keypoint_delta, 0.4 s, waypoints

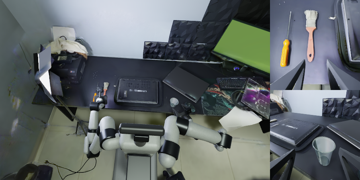R 361 1074 493, -45 10 89, 89 1 45, 85. L -256 1094 593, 4 72 70, 100 0 -5, 40. Camera 1191, 1 85 52, 100 -1 0

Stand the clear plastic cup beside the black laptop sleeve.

R497485490497501499505500503 L500500500505500500496500500
